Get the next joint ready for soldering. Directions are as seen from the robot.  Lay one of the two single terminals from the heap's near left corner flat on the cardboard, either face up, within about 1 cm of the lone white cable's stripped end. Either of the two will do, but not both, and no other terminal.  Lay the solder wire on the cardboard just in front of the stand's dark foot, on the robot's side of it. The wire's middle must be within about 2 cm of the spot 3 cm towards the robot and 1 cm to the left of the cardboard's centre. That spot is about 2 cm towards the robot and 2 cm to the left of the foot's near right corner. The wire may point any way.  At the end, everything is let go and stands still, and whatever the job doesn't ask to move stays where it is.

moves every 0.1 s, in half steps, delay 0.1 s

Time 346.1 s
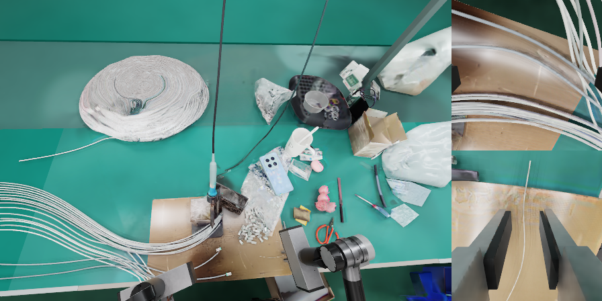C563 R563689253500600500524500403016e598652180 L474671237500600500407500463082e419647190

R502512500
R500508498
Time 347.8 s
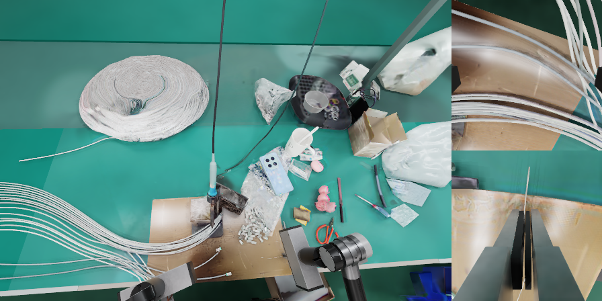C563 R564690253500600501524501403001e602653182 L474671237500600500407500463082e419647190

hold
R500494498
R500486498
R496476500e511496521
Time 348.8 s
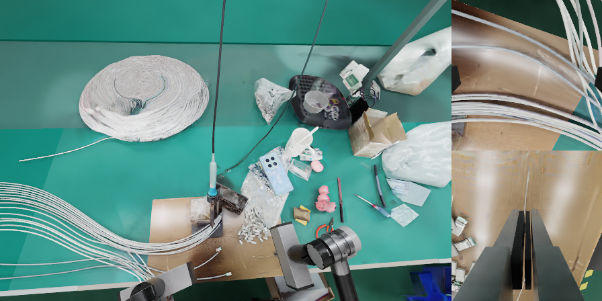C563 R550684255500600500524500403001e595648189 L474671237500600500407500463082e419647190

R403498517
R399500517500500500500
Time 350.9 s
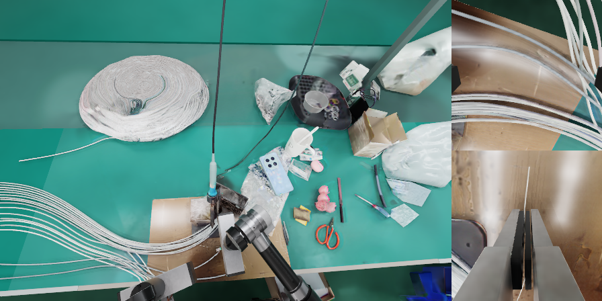C563 R514689261499600500519500402001e581633204 L474671237500600500407500463082e419647190

R502508502
R500506500
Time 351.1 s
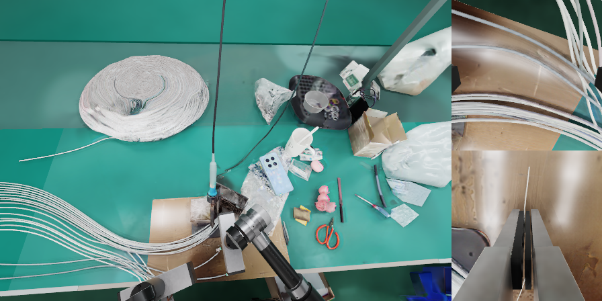C563 R515690261499600500519500402001e582633206 L474671237500600500407500463082e419647190

R500504500500500500510e513496517
R500502500500500500510e517496521
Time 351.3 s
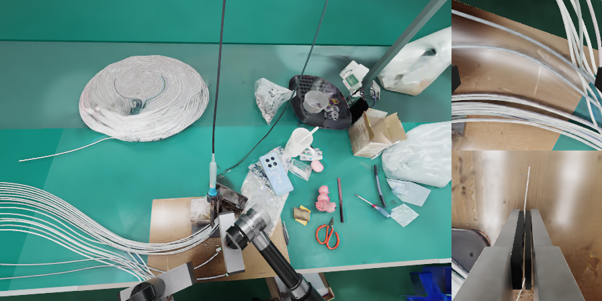C563 R514690261499600500519500402004e583633206 L474671237500600500407500463082e419647190

R506500504
R502500502
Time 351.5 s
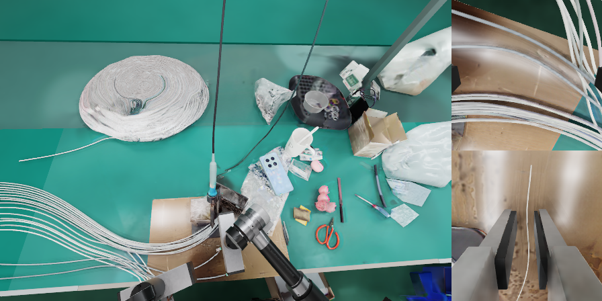C563 R514690262499600501519501402010e584632208 L474671237500600500407500463082e419647190

hold
hold
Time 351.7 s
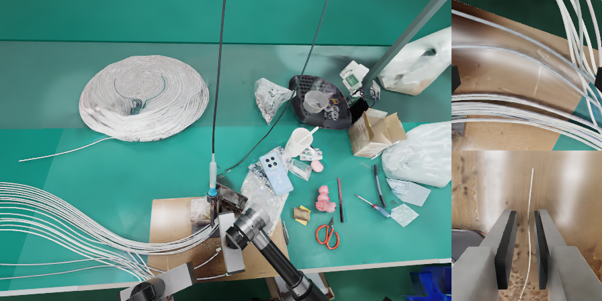C563 R515690262499600501519501402010e584632208 L474671237500600500407500463082e419647190

hold
R500494500
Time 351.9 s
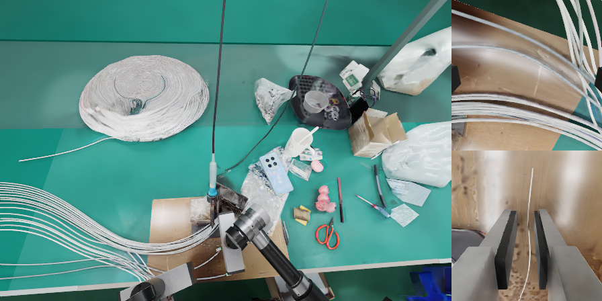C563 R515690262499600501519501402010e584632208 L474671237500600500407500463082e419647190

R500488500
R504478494
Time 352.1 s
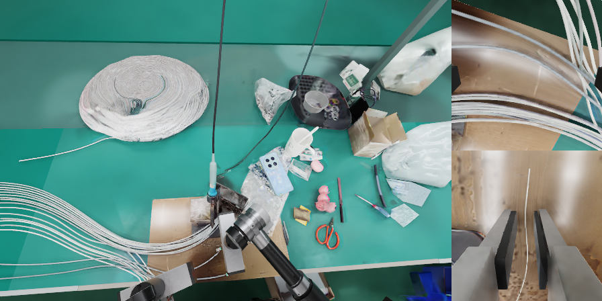C563 R515690261500600500519500402010e584632208 L474671237500600500407500463082e419647190

R507468490e517498517
R531464466500500500540e540520505
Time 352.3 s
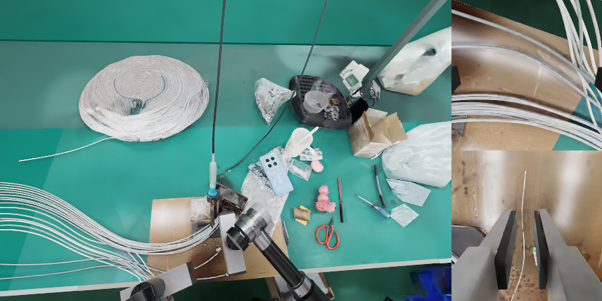C563 R515687260499600500519500402010e585633209 L474671237500600500407500463082e419647190

R556460446502500498540
R565466428500500500540
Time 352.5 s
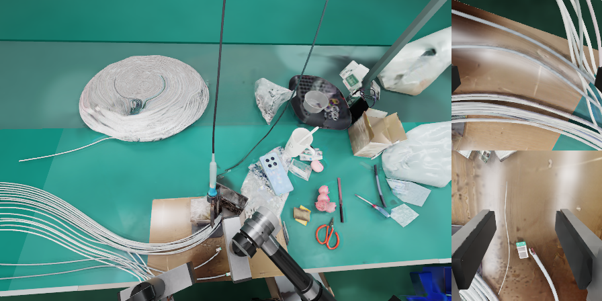C563 R521681254500600501519501402050e591636208 L474671237500600500407500463082e419647190

R570470421500500500532
R555480438500500500512
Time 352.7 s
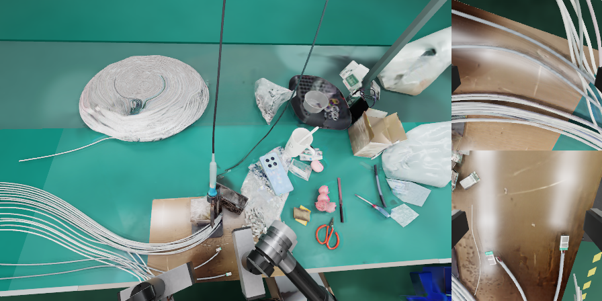C563 R529677246500600501519501402080e596641204 L474671237500600500407500463082e419647190

R537488457
R518494479e524510500
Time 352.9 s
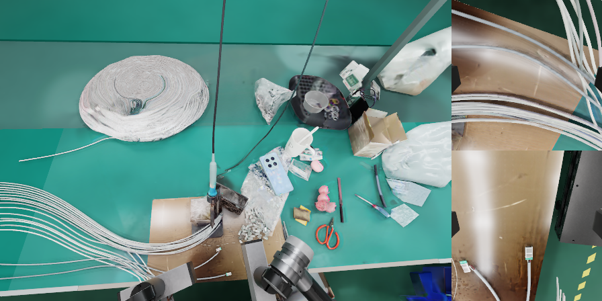C563 R533676241500600500519500402081e600644202 L474671237500600500407500463082e419647190

R504500494e514500507
hold
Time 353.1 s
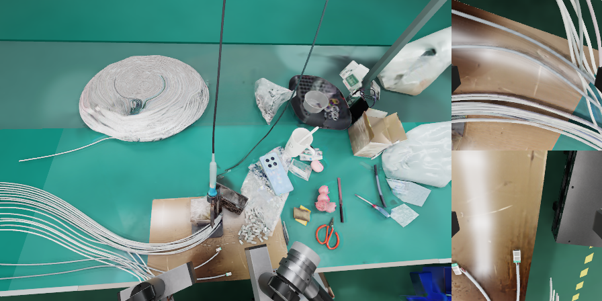C563 R534676240500600500519500402081e601644202 L474671237500600500407500463082e419647190

hold
hold
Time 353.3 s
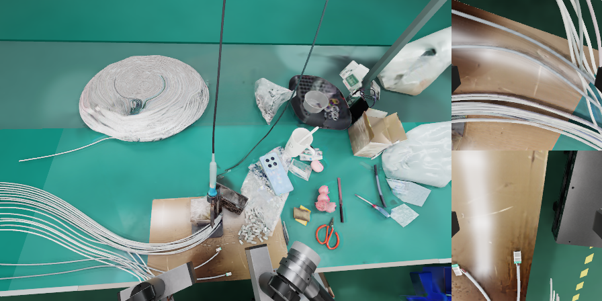C563 R534676240500600500519500402081e601644202 L474671237500600500407500463082e419647190

hold
hold
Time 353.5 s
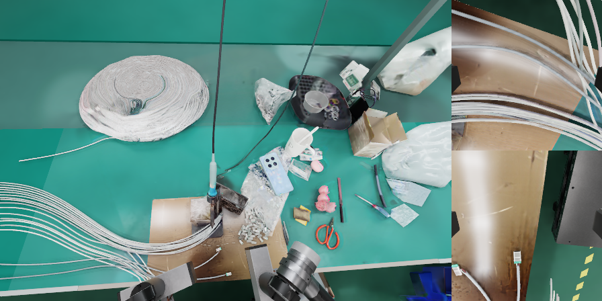C563 R534676240500600500519500402081e601644202 L474671237500600500407500463082e419647190

hold
hold
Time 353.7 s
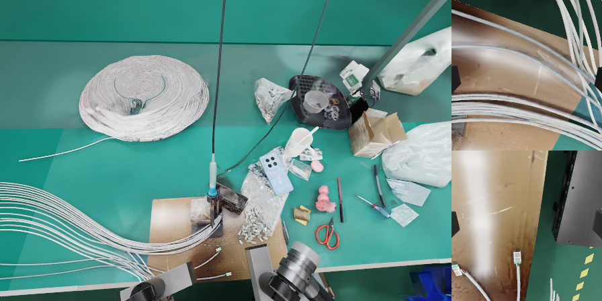C563 R534676240500600500519500402081e601644202 L474671237500600500407500463082e419647190

hold
hold
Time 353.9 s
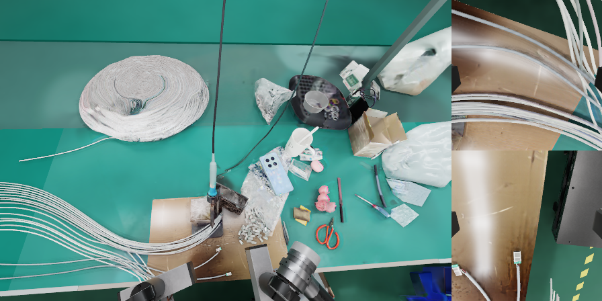C563 R534676240500600500519500402081e601644202 L474671237500600500407500463082e419647190

hold
hold
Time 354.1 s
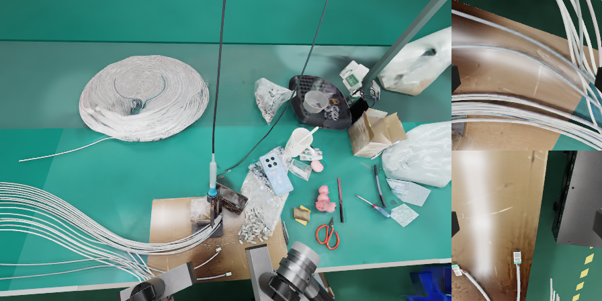C563 R534676240500600500519500402081e601644202 L474671237500600500407500463082e419647190

hold
hold
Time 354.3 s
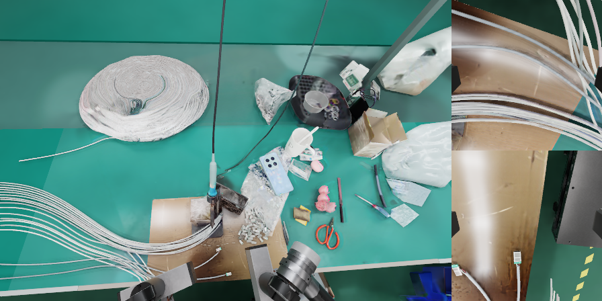C563 R534676240500600500519500402081e601644202 L474671237500600500407500463082e419647190

done
